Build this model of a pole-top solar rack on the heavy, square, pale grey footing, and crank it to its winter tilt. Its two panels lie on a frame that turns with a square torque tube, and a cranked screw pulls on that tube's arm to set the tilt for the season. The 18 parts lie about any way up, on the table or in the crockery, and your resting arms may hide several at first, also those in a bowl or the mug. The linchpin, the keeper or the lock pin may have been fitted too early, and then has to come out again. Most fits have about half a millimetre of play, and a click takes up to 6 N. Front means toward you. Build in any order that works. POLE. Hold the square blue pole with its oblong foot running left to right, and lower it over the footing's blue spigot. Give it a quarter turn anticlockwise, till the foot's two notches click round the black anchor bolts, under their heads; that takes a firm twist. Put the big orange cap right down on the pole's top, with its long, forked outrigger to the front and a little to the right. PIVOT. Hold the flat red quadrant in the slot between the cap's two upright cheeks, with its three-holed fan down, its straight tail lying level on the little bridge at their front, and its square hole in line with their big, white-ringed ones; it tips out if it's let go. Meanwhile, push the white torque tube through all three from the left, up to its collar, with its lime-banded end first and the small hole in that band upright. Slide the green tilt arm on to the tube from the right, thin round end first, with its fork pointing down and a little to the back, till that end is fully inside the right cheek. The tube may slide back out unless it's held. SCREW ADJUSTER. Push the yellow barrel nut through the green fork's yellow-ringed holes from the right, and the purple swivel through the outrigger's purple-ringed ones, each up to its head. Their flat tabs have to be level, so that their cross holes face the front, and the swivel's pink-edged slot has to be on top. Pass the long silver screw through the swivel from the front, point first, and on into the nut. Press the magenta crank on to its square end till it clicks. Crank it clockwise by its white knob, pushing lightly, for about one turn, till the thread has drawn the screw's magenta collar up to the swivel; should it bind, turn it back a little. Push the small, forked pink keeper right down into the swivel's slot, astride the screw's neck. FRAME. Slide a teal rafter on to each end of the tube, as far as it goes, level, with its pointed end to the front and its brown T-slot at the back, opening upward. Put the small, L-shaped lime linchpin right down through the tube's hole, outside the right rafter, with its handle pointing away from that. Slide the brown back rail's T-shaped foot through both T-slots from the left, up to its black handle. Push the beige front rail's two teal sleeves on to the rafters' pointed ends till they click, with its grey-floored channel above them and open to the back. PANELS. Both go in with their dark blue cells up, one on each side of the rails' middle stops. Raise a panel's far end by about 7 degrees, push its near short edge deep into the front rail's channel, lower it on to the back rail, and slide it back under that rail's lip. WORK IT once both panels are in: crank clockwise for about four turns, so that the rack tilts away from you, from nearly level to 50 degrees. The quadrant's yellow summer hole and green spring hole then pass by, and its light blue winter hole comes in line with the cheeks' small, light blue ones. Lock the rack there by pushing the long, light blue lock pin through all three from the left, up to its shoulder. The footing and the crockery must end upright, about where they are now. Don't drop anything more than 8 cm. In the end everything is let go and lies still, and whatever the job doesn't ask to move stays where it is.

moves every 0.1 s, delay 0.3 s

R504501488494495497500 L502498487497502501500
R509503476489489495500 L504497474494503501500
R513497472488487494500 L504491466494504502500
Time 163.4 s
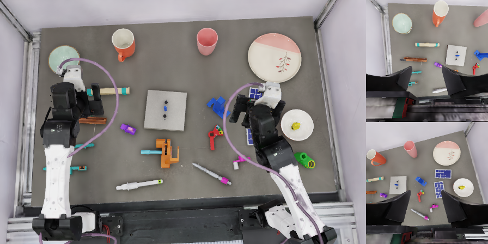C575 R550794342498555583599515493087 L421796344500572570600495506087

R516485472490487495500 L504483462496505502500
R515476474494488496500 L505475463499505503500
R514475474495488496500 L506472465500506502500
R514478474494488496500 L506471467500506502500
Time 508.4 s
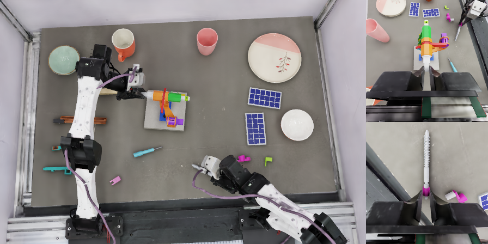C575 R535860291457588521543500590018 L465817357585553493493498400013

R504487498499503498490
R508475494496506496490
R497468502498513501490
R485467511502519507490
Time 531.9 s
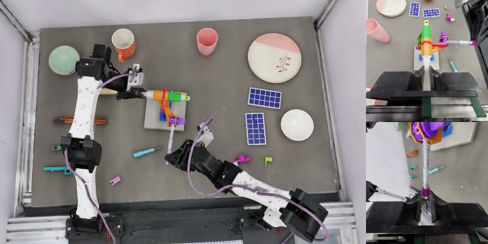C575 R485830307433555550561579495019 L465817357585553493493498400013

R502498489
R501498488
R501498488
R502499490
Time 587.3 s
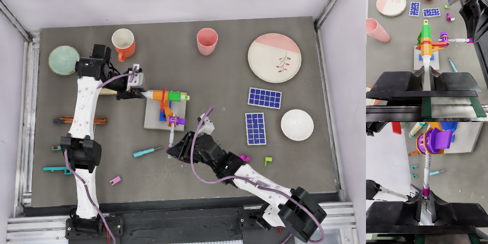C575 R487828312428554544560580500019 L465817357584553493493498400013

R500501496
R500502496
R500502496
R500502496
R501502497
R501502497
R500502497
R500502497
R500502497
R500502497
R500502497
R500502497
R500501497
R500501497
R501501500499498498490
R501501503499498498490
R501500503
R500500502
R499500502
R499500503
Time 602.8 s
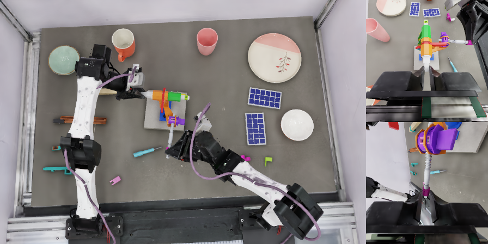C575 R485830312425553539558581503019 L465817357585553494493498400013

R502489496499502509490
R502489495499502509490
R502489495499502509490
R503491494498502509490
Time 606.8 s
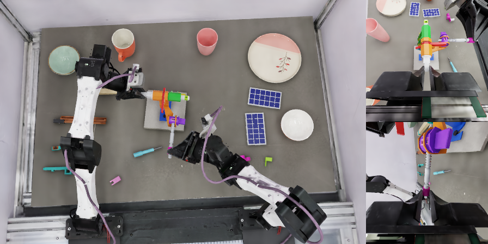C575 R487827312419543541547588501019 L465817357585553493493498400013

R497502499
R498502500
R498502500
R498502501
R499502501
hold
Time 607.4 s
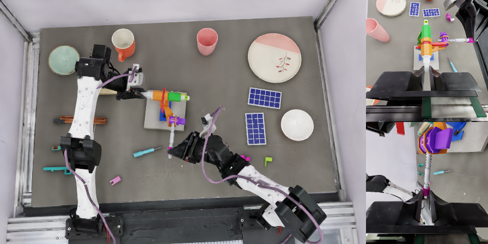C575 R487827312419542540547588502019 L465817357585553493493498400013

hold
hold
R500501504
R501501507
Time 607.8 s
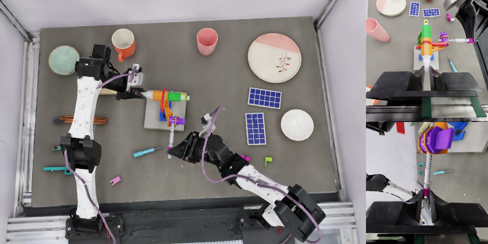C575 R487828312418541540546589503019 L465817357585553493493498400013

R501501510
R501500512
R501499511
R501499510499503499490
R501498510499504498490
R501498510499505498490
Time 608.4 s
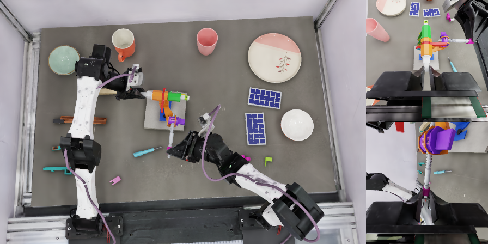C575 R486828312416541537545589505019 L465817357585553493494498400013

R501498510499505498490
R501497510499505499490
R501497510499504499490
R501498509499504499490
R501498509499504499490
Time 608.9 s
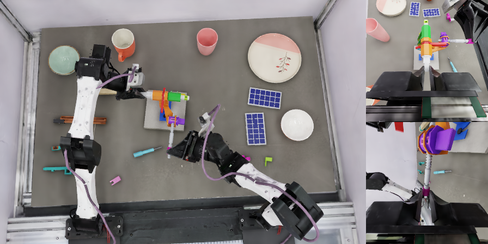C575 R486829312416541537545589505019 L465817357585553493494498400013

R501498509500504500490
R501498509500504500490
R502497509501504500490
R502497509501504500490
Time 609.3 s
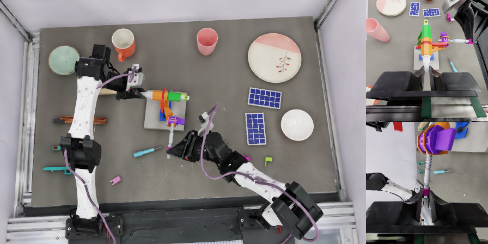C575 R486829312417542536546588504019 L465817357585553493494498400013

R502497508501504500490
R502497508501504500490
R502497508501504500490
R502497508501504500490
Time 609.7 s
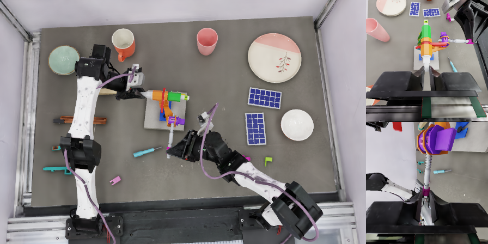C575 R486829312417543535547588503019 L465817357585553493494498400013

R502497507500504500490
R502497507500504501490
R502498506499503501490
R502498505499503501490
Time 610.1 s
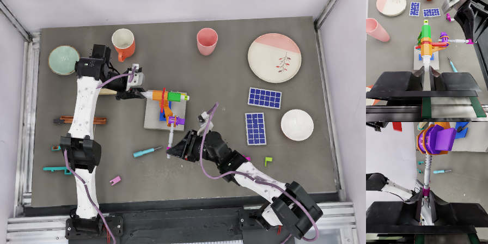C575 R486829312417543535547588503019 L465817357585553494494498400013

R502498505498502501490
R502498504498502500490
R502498503497502500490
R502498503497502500490
R502499502497502501490
R502499501497501501490
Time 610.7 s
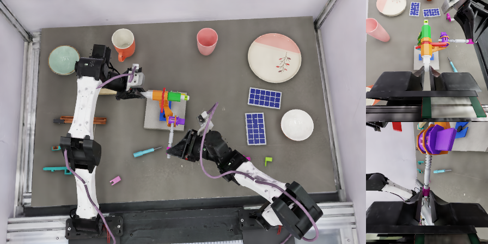C575 R486828312417543535547588503019 L465817357585553494494498400013

R502499501496501501490
R502499500496501501490
R502500500495501500490
R502500499495501500490
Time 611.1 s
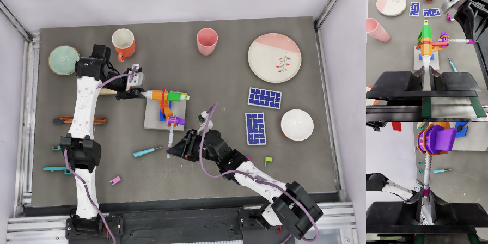C575 R486828312417544534547588502019 L465817357585553494494498400013

R501501497495500500490
R500502496495500500490
R498502496496500501490
R496503496496500501490
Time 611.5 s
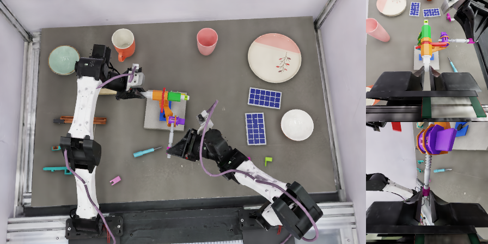C575 R486828312417544533547588501019 L465817357585553494494498400013

R496503496496500501490
R496503496497500500490
R497502496
R497502496
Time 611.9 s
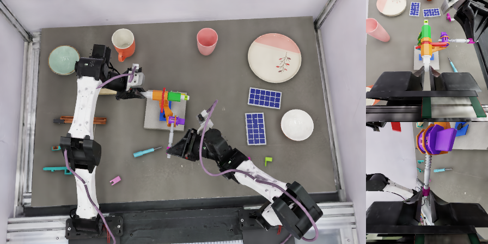C575 R486828312417545532547588500019 L465817357585553494494498400013

R498502497
R498502497
R499502498
R499502499
R500502499
R500503499
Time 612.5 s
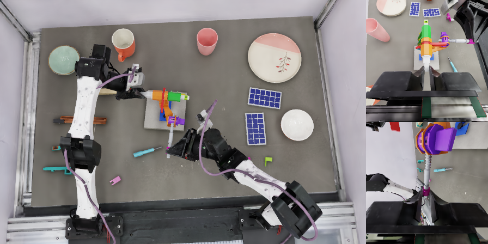C575 R486828312416545532547588500019 L465817357585553494494498400013

R500503499
R501503499
R501503499
R501502499
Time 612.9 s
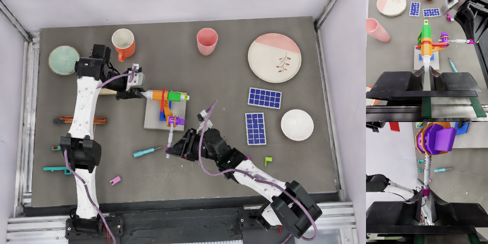C575 R485828312417545532547588498019 L465817357585553494494498400013

R501502499
R501502499
R501502499498502497490
R502501499498504494490
R502501499498506490490
R504501499499507487490
R506501499500507486490
R508500499501507485490
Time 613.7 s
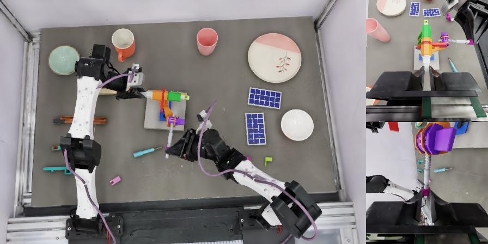C575 R485828312419547534549587497019 L465817357585553494494498400013

R509500499502507485490
R510499500503507484490
R511499500504506484490
R511499500504506483490
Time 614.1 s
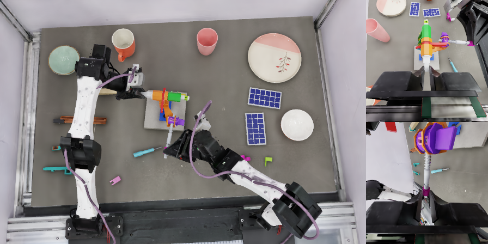C575 R484829312427556538559581494019 L465817357585553493493499400013

R511499500505505483490
R511500500505505483490
R510500500505505483490
R509501500505504483490
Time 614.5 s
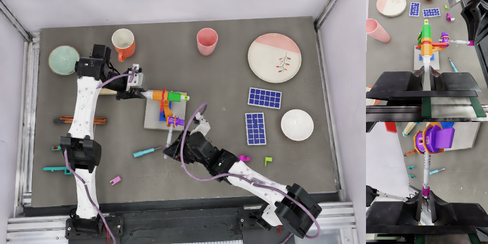C575 R484828312437564544568573492019 L465817357585553493493499400013

R509501500506504483490
R510500500506504483490
R510500500505503483490
R510499500504502482490
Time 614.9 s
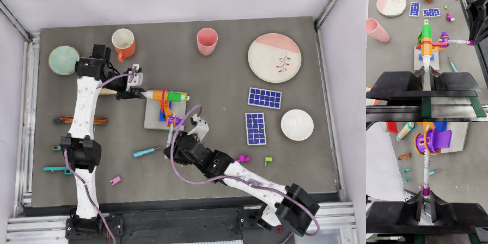C575 R485828312448570549577564492019 L465817357585553493493498400013

R510499499502501482490
R511499499501500481490
R512498500500499485490
R513499501500499488490
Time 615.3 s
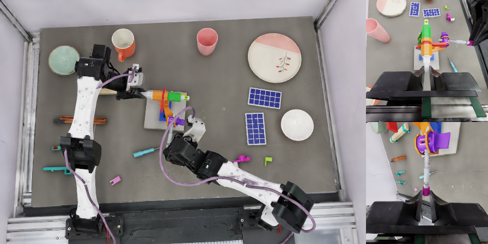C575 R485829312459575552584553491019 L465817357585553493493498400013

R513499501500498492490
R512499501499498494490
R511500500499498494490
R510500499499498495490
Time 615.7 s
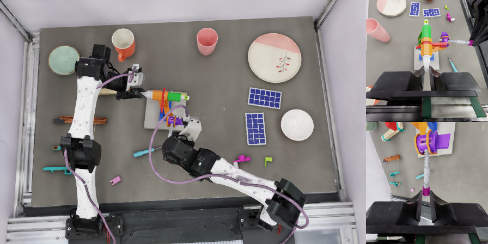C575 R485829312465578551588546491019 L465817357585553494493498400013

R509500499499498495490
R509500499499498496490
R509500499499498496490
R507500498499499497490
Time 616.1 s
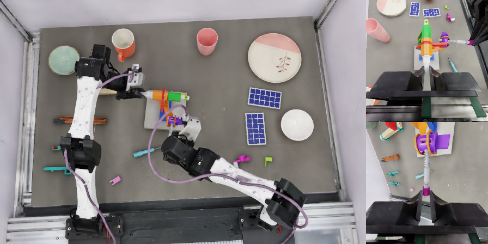C575 R485828312466579551589544492019 L465817357585553494493498400013

R506501499
R505501499
R504501499
R504501498
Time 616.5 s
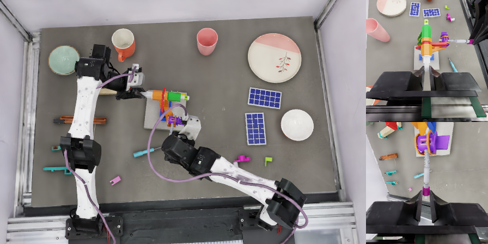C575 R486828312466580550590542493019 L465817357585553494493498400013

R503501498
R503501499
R503501499
R503501498
R503501499
R503501499
R503501499
R502501499
R502501499
R502501499
R502501499
R502501499
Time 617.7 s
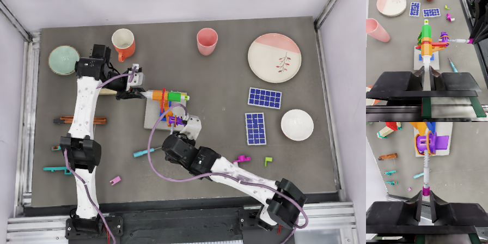C575 R487828312467580550591542493019 L465817357585553494493498400013

R501502499
R501502499
R501502499
R501504499
R501507500
R501509500499499499490
R501511500
R501513500499498499490
R501515501
R501515501
R501514501
R501514501
R501514500
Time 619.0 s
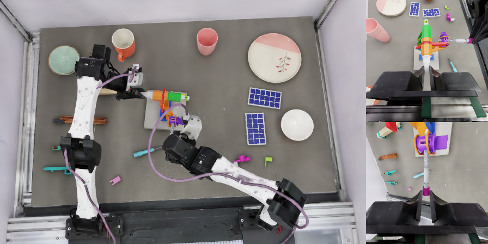C575 R487828312467580549591542493019 L465817357585553493493498400013

R501514500
R501514501
R501512501
R502510500
R502508500
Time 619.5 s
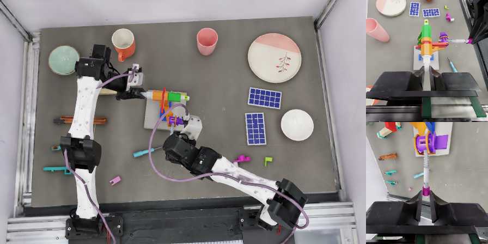C575 R487829312466580549590542493019 L465817357585553493493498400013

R502507500
R501506500
R502505500
R502505500
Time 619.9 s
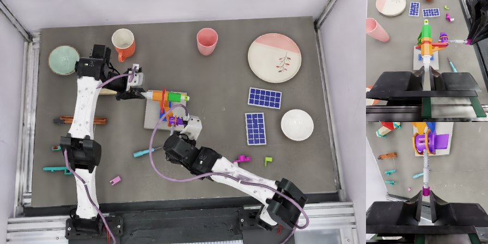C575 R487830312465580549590543494019 L465817357585553493493498400013

R501505500
R501505500
R501504500
R502502500
R502501500
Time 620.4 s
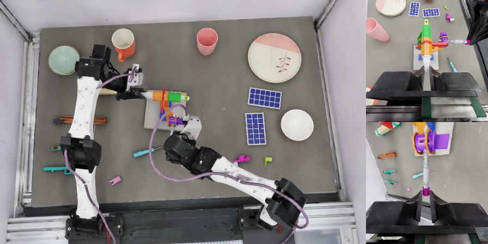C575 R487831312465580549591542495019 L465817357585553493493498400013

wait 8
R496497501501499507490
R490493502502498514490
R490492502503497518490
R491488502504497520490
R492486501504498521490
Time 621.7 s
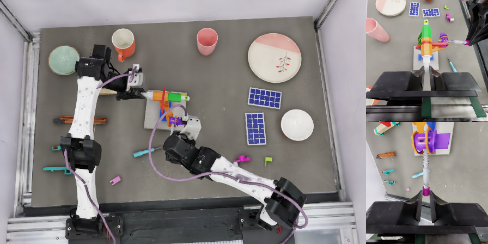C575 R487832312463580548590544496019 L465817357584553493493498400013

R492485501504498521490
R493484501504498521490
R493483501504498521490
R493482500503498521490
